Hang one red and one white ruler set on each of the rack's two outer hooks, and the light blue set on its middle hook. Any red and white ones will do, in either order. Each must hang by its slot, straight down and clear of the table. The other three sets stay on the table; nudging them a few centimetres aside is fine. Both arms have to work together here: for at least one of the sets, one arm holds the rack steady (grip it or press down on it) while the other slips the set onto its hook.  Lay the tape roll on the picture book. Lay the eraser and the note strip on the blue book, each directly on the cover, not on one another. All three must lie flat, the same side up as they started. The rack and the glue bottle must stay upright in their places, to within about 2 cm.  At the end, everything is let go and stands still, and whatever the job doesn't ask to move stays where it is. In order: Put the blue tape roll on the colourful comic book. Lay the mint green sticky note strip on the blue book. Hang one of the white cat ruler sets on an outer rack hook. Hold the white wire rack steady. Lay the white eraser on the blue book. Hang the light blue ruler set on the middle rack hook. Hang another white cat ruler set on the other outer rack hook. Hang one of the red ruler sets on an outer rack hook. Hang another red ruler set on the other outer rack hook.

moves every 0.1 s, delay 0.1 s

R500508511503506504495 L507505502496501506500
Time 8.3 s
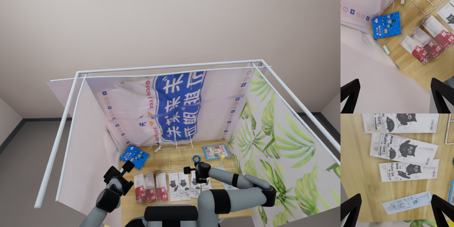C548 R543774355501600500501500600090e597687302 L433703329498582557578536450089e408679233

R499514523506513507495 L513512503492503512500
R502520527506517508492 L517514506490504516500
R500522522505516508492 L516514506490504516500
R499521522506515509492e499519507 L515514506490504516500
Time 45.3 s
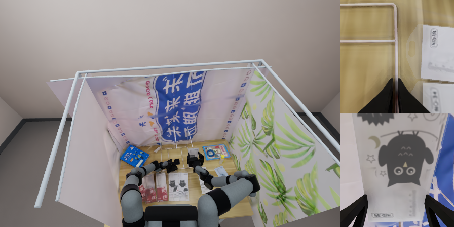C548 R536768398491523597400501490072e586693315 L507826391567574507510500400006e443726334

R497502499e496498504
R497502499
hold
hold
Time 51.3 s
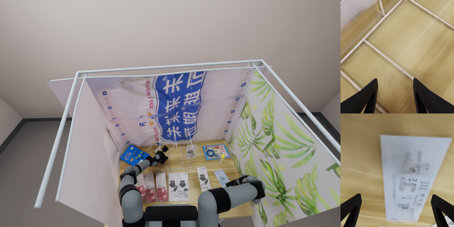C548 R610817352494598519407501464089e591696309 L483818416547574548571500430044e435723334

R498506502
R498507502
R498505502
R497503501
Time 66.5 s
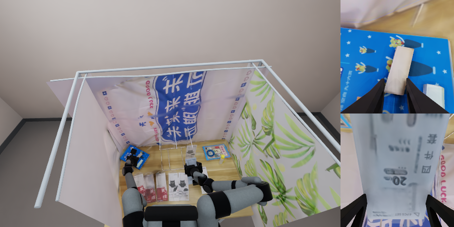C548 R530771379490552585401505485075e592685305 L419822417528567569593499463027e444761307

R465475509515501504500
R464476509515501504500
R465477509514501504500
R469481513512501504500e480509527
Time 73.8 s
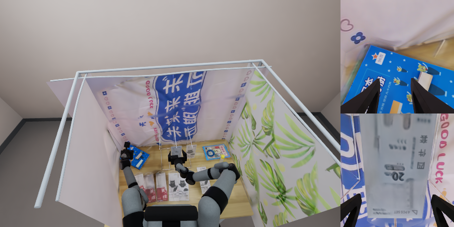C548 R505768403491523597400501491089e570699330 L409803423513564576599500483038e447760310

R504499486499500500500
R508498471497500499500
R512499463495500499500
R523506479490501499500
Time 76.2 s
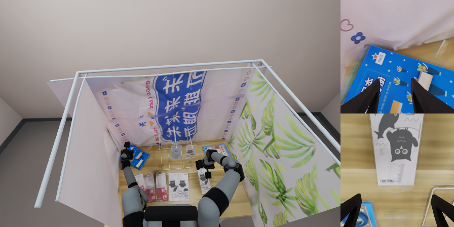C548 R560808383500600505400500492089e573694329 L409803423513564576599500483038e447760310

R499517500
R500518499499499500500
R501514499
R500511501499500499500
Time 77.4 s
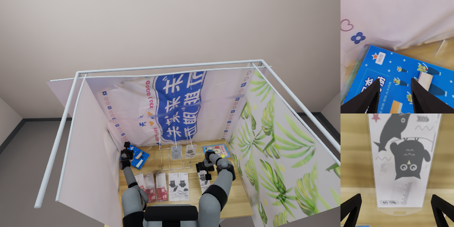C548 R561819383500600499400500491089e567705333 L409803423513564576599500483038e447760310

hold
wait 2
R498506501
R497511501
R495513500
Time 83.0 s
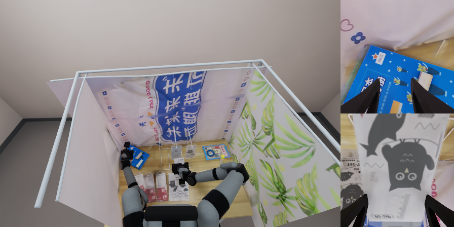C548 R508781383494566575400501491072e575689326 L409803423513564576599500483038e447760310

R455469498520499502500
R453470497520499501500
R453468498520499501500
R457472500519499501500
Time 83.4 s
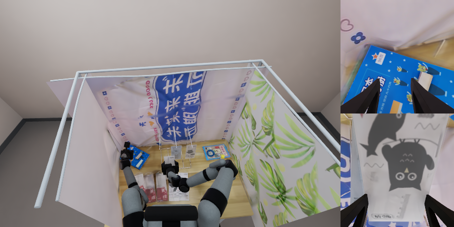C548 R490768382492542590400501491072e564694333 L409803423513564576599500483038e447760310

R460475502517499501500
R475490510510500501500
R488501514504500500500
R496505516502501500500
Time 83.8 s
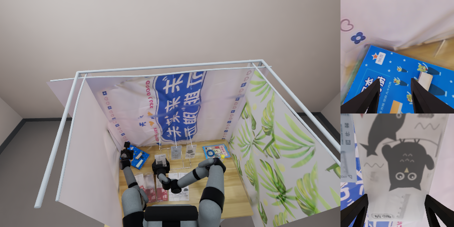C548 R476762383490525596401501490072e553699338 L409803423513564576599500483038e447760310

R499504514
R497503510502500500500
R497501509
R499501507
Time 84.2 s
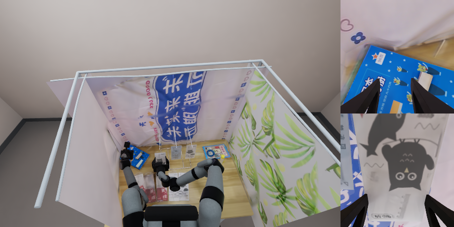C548 R475764388492524597400502491072e552702338 L409803423513564576599500483038e447760310

R499499507
R500500507
R501501508
R501502508
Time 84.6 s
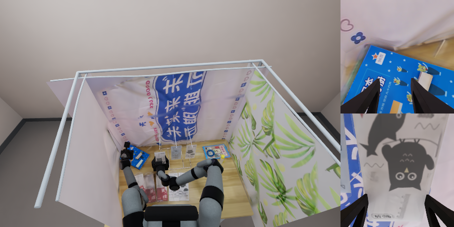C548 R475764389491523597400501491072e552703338 L409803423513564576599500483038e447760310

R500501506
R501500504
R501499503
R501499503
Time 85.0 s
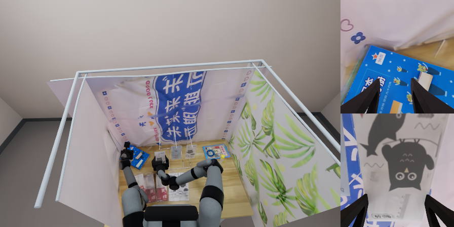C548 R475765390491523597400501491072e551703338 L409803423513564576599500483038e447760310

R501498503
R501498503
R501499502
R501500502
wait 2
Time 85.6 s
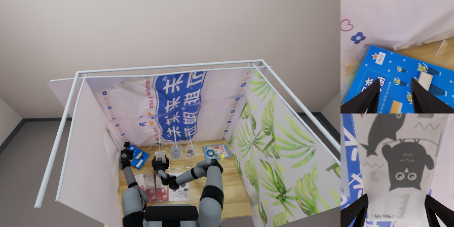C548 R475765391492523597400502491072e551703338 L409803423513564576599500483038e447760310

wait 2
R500500504
R499501507499499500500
R500501506
R500502504
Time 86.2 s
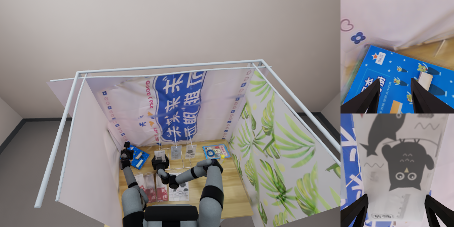C548 R474765393491523597400501490072e551703338 L409803423513564576599500483038e447760310

R501503504
R501503505
R500504504
R499504504
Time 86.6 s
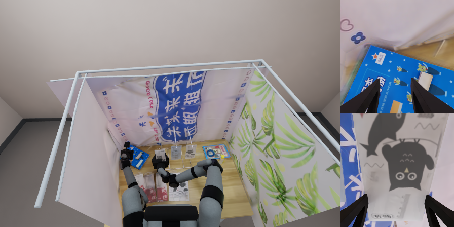C548 R475766395491523597400502490072e551703338 L409803423513564576599500483038e447760310

R499504504
R498503502
R499502500
hold
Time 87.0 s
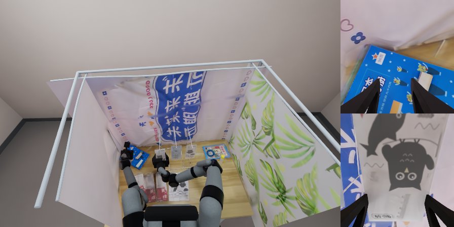C548 R475767396491523597400502490072e551704338 L409803423513564576599500483038e447760310

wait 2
R499502501
R500504504
R501506505
R501506505500501501500
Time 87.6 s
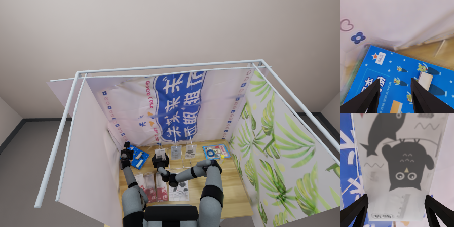C548 R475768397491523597401502490072e550705338 L409803423513564576599500483038e447760310

R499505510
R498504515
R500503510
R501502502
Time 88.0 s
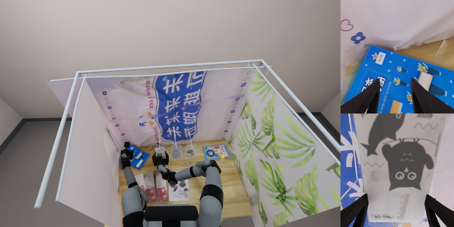C548 R474769402491523597400501491072e550707338 L409803423513564576599500483038e447760310

R500502498500500499519
R500502499500500499519
R499501499500500500513
hold
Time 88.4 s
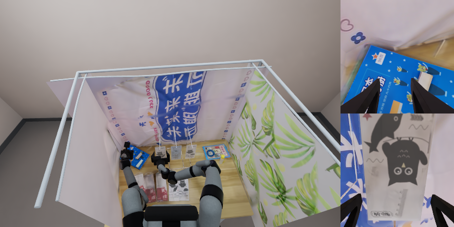C548 R474769402491523597400501491089e549707338 L409803423513564576599500483038e447760310

hold
hold
hold
hold
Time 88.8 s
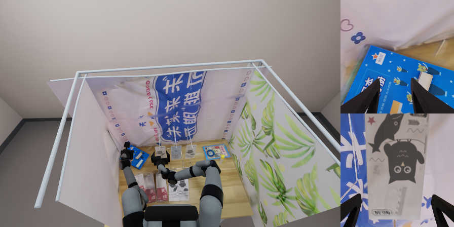C548 R474769402491523597400501491089e549707338 L409803423513564576599500483038e447760310

hold
R501499485498500500500
R503498470496500499500
R501498463495499500500
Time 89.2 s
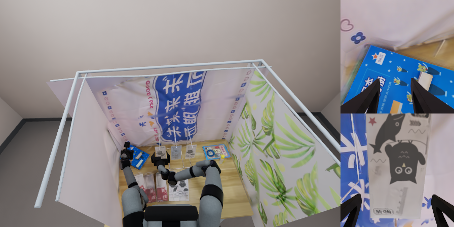C548 R474770398492525596400501491089e550707338 L409803423513564576599500483038e447760310

R504505477490500499500
R504515485484500498500
R502520488481500498500
R499517491481500499500
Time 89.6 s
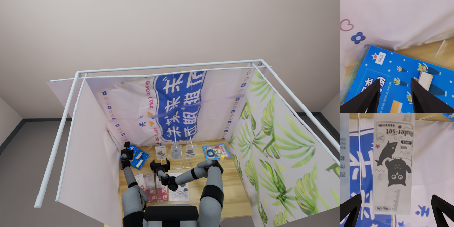C548 R474775387492542590400501490089e552704338 L409803423513564576599500483038e447760310

R499519491481500499500
R500520491481500498500
R500520490481499498500
R499519490481499499500
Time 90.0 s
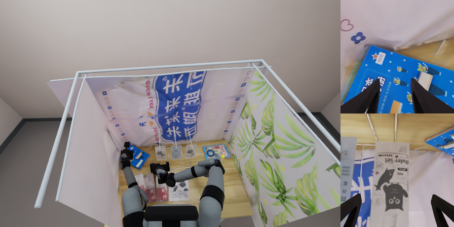C548 R473782384494565576401502490089e554704338 L409803423513564576599500483038e447760310

R499520489480500499500
R499521489480500499500
R500520492481500499500
R499521490481500498500
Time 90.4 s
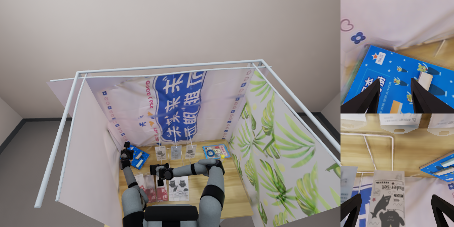C548 R473790380495583555401501489089e554705338 L409803423513564576599500483038e447760310

R498521490481500498500
R495519488480499499500
R495520488480500500500
R496522489481500500500
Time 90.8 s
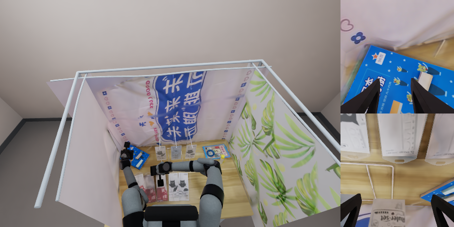C548 R473799376498595530401502489089e551708339 L409803423513564576599500483038e447760310

R495526487481500499500
R494527487482500499500
R494517491488500500500
R495514494494499501500
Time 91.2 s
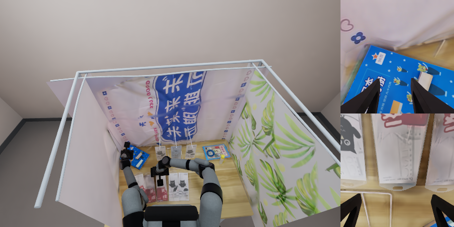C548 R473809372501600506401502490089e544714340 L409803423513564576599500483038e447760310

R496514497497499501500
R497515499
R498512499
R497509499499500501500
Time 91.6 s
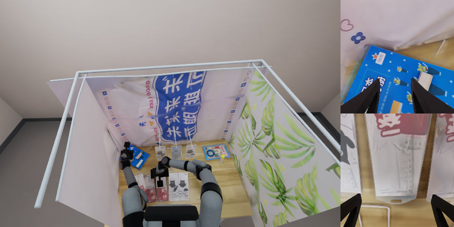C548 R473814371501600502401501489089e541717339 L409803423513564576599500483038e447760310

R497507499
R498506499
R497505500499500501500
R498505500
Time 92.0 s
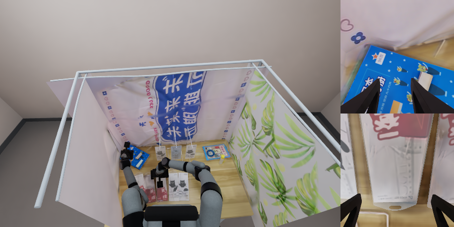C548 R472818370501600500401501489089e539719339 L409803423513564576599500483038e447760310

R498505500
R498504499
R498502500
hold
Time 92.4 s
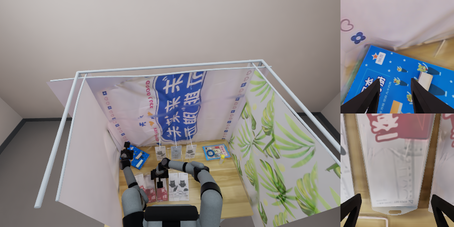C548 R472820370501600500401501490089e538720339 L409803423513564576599500483038e447760310

hold
hold
hold
hold
hold
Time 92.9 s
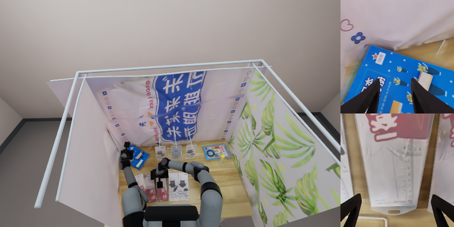C548 R472819370500600500401500490089e538721339 L409803423513564576599500483038e447760310

hold
R502506499499499500500
R503511499
R504512498499499500500
R502509497
R500507498499498500500
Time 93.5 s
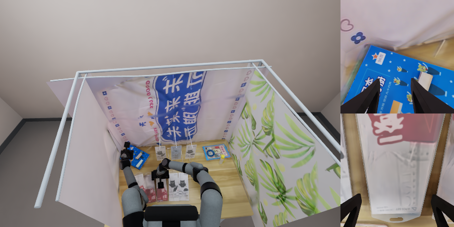C548 R473823370500600499401500488089e537722338 L409803423513564576599500483038e447760310

R500506499
R500505499
R499505499
R500505500
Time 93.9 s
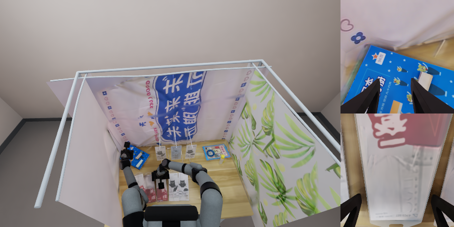C548 R473825370500600498401500487089e535723338 L409803423513564576599500483038e447760310

R499505500
R499503499
R499502499
R500502500501501500495
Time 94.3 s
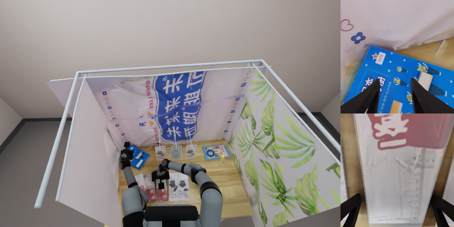C548 R473826370500600498401500486090e534724338 L409803423513564576599500483038e447760310

R500502500501501500495
R500502500500501500492
R500502499500500500492
R500502498500500500492
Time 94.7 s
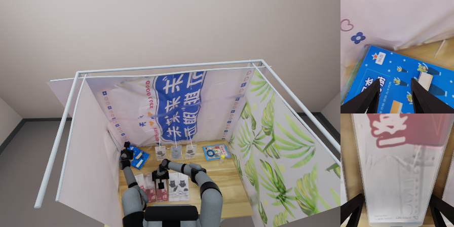C548 R473826370500600498401500487082e534724338 L409803423513564576599500483038e447760310

R500502498500500501492
R500501498500500501492
R499500498500500501492
R498500498500500501495
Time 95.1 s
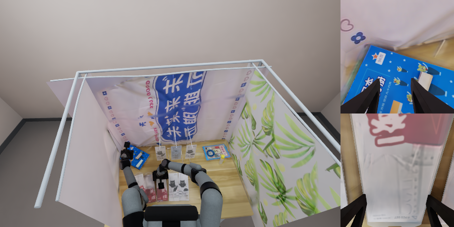C548 R473826370500600499401500487075e534724338 L409803423513564576599500483038e447760310

R498500498499500501495
R498500498499500500506
R499500498
R500501498
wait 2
R501484498
R502467497501500500500
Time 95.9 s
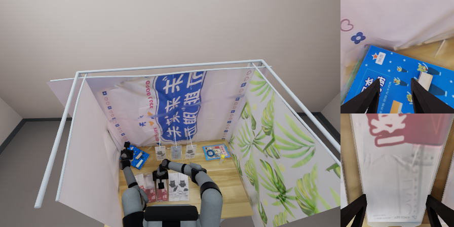C548 R472826369499600498401499487075e536723338 L409803423513564576599500483038e447760310

R511459502506499500500
R525462513511501499500
R537470514515501498500
R539473512517501498500
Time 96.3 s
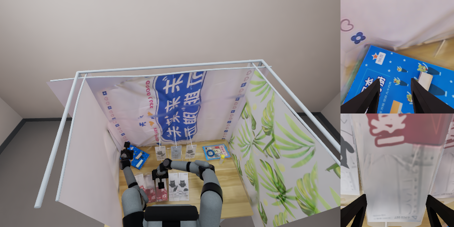C548 R474812368496600506401497486075e547715338 L409803423513564576599500483038e447760310

R539471513519501499500
R539469515520501501500
R539468515521501501500
R540469514521501500500
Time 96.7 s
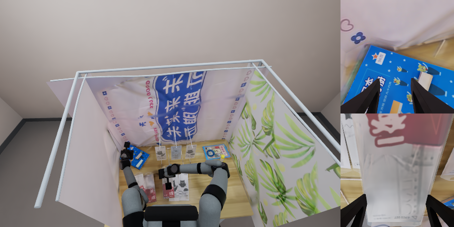C548 R488802372495595531401499487075e562705335 L409803423513564576599500483038e447760310

R537468514521501501500
R537468513520501501500
R537467513520501501500
R536467512521501501500
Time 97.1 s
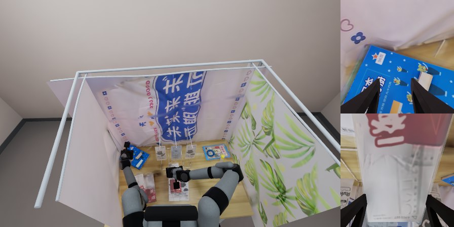C548 R501791375493582556401500487075e574695328 L409803423513564576599500483038e447760310

R536467512521501501500
R536468511520501501500
R536467512520502501500
R535466512520502501500
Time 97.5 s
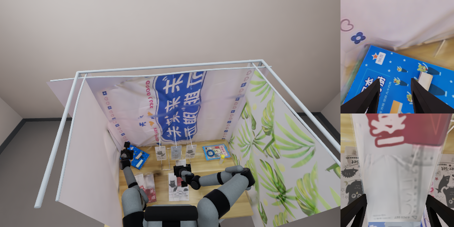C548 R515780379491563577401501488075e582689320 L409803423513564576599500483038e447760310

R535466510520501501500
R537466510520501501500
R537468512520501501500
R538471515519502501500
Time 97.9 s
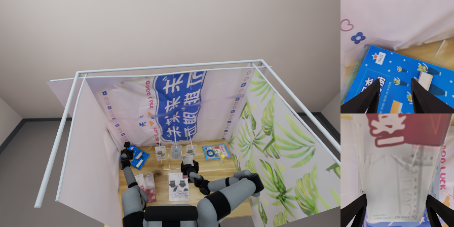C548 R527767382489540591401501488075e587685313 L409803423513564576599500483038e447760310

R524486517512502500500
R511499517505501499500
R503504516
R498501515502500500500
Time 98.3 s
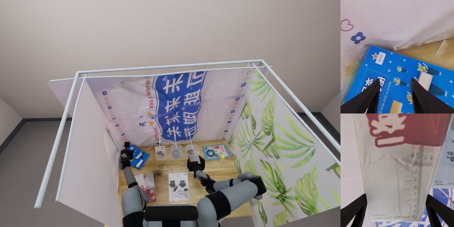C548 R536763388491526596401502490075e588686311 L409803423513564576599500483038e447760310

R500501512
R501501509
R501499508
R500499507
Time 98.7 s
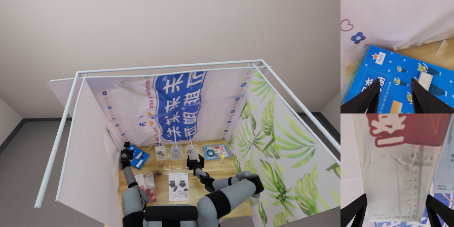C548 R536765391491526596401503490075e587688313 L409803423513564576599500483038e447760310

R500499507
R499499508
R500499509
R499499508
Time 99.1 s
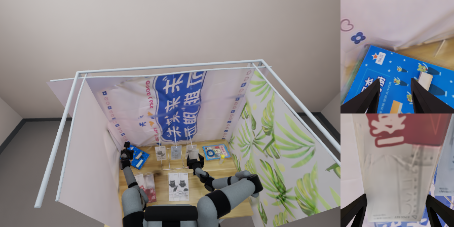C548 R536765393491525596401502490075e587689313 L409803423513564576599500483038e447760310

R500499505
R500498504
R501497503
R501497504
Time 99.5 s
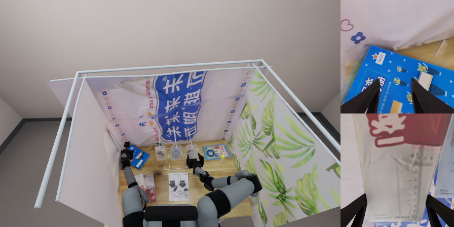C548 R535766394491525596401502490075e587690314 L409803423513564576599500483038e447760310

R500497503
R501497503
R500497503
R500498502
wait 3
R501503503501501500500
R500506504
R499505504
R497505502
R498502504
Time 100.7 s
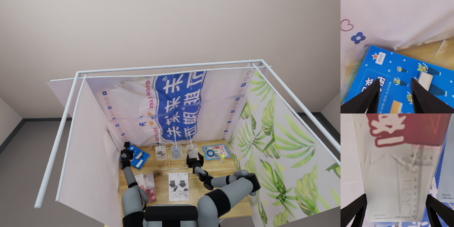C548 R536767396492525597400503491075e586691315 L409803423513564576599500483038e447760310

R497501504
R498503504
R498504504
R498503504
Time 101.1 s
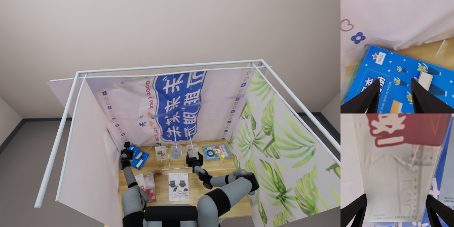C548 R536768398493524597400503492075e585692316 L409803423513564576599500483038e447760310

R497503501
R498501500
R498501499
hold
